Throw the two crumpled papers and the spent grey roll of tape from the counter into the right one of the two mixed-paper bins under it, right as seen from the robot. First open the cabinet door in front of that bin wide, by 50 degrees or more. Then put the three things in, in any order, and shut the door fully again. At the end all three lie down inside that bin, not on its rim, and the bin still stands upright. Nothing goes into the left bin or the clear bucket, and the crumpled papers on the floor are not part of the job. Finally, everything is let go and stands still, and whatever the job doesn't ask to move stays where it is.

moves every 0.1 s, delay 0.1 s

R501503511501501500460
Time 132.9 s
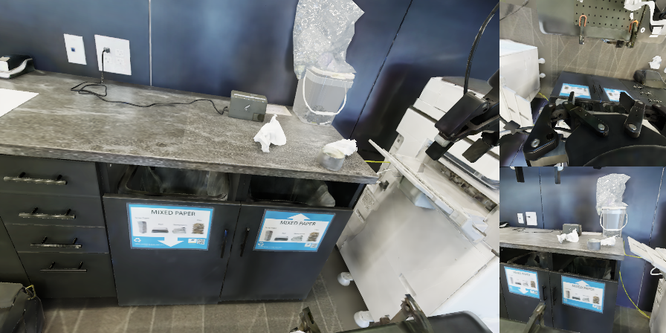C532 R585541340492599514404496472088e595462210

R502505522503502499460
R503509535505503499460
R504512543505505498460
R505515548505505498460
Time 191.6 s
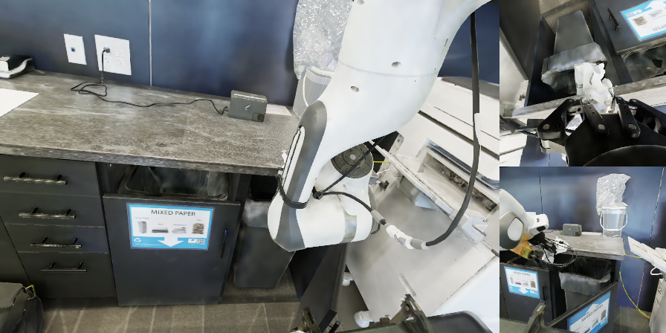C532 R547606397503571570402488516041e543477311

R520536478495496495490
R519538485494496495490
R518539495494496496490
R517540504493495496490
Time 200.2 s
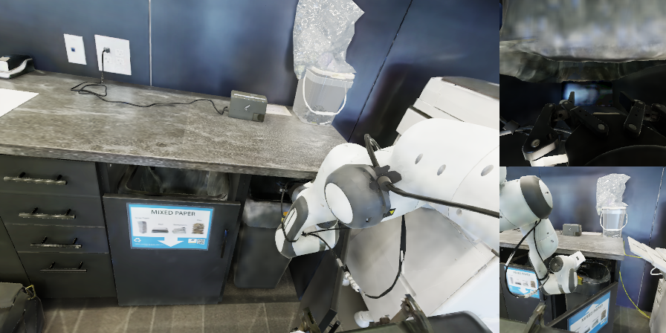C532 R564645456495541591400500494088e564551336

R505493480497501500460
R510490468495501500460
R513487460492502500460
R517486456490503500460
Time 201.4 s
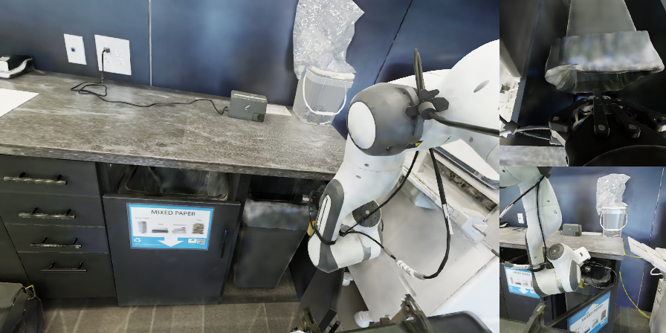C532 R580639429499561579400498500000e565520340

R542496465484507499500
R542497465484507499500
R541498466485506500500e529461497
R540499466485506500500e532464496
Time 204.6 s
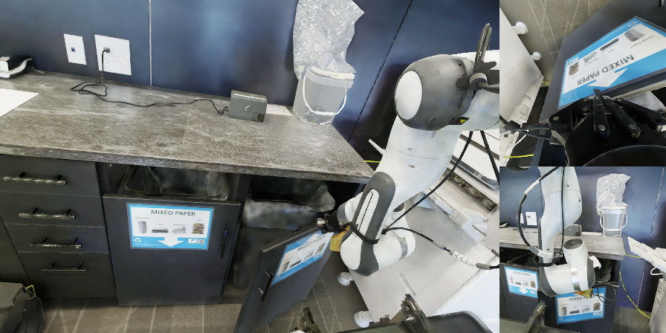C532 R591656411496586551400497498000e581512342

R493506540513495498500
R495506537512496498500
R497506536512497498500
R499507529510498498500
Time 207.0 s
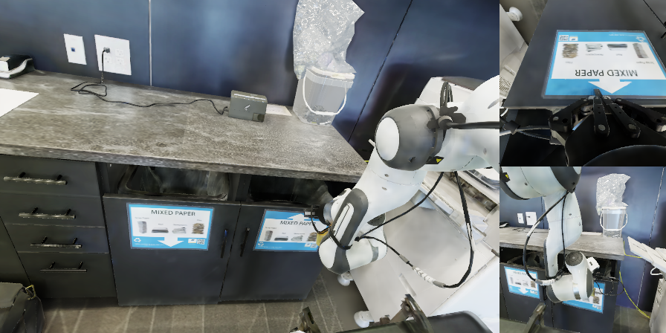C532 R585658432490572569401499487000e582530343

R499497505
R499497505
R499497505
R499497505
R499497505
R499497505
R500492498
R500488492
R500477482
R500466473
R500455466498501499540
R499448460496501498540
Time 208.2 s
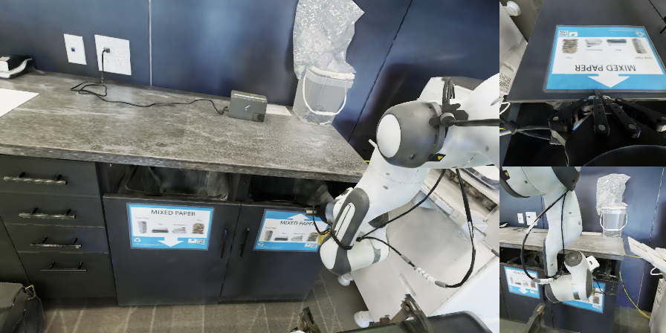C532 R585654431490569572401499487002e582527343

R498446461494501498540e492427492
R497447462493500498540e494427490
R498461466494500499540
R499477469494501499540
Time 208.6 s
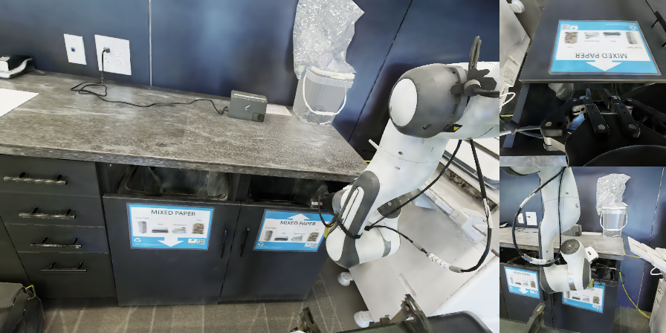C532 R584640427490568572401500487035e581515342

R498490472494500500540
R497497475494500500540
R497499478495500500532
R496499480495500500523
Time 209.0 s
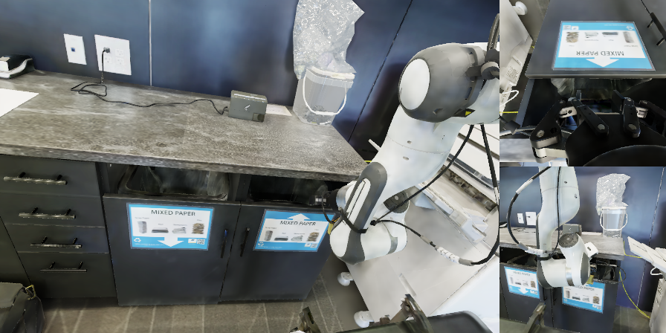C532 R585636424491569572401500488070e581508341

R497498483495500500514
R498500485496500500505
R500502489497500499500
R501503493
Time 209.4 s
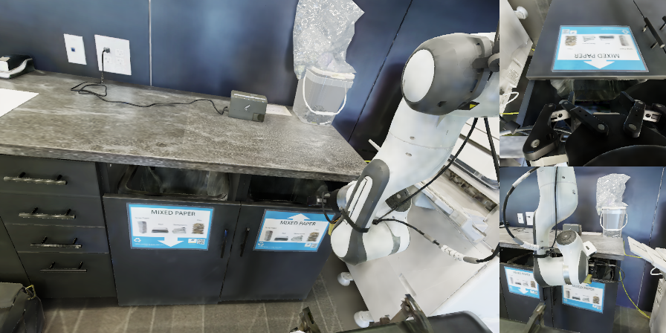C532 R584635421491571570401500488089e580506340

R502503497
R502502501
R502501502
R501501503
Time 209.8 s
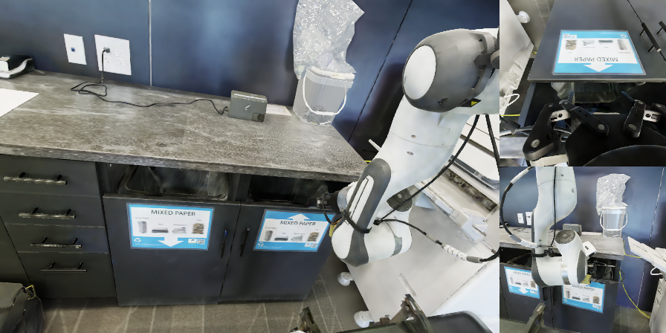C532 R584636419491572569401500488089e580505340

R500501503
R500501503
R499501503
R500501503
R500501503
R500501502
R500502501
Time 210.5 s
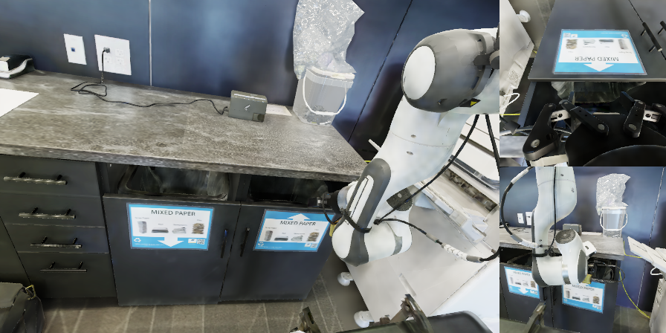C532 R584635419492572569401500487089e580505340

R500502500
R500502500
R500502500
R500502500
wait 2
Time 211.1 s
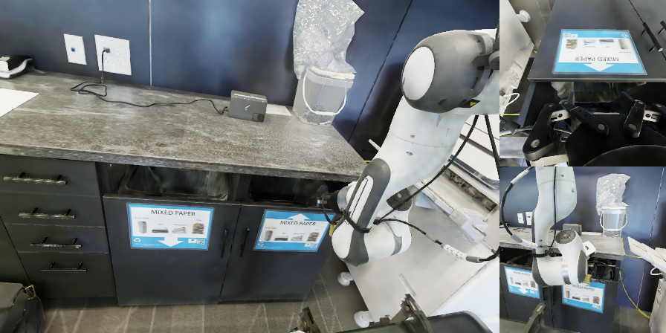C532 R584636420492572569401500487089e580505340

hold
hold
hold
hold
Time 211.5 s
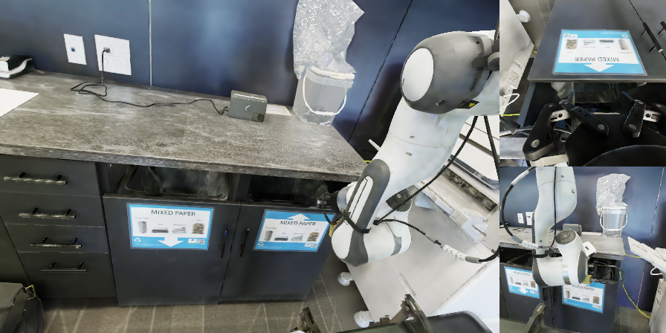C532 R584636420491572569401500487089e580505340

hold
hold
hold
hold
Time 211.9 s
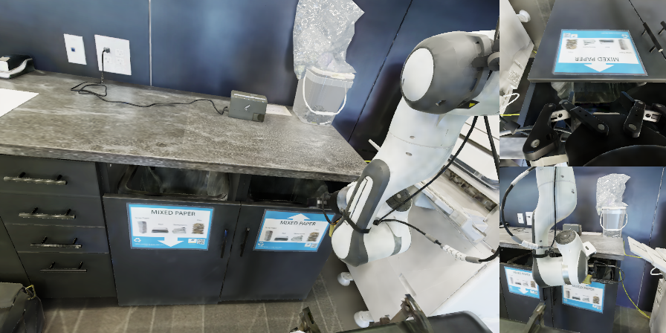C532 R584636420491572569401501487089e580505340

done
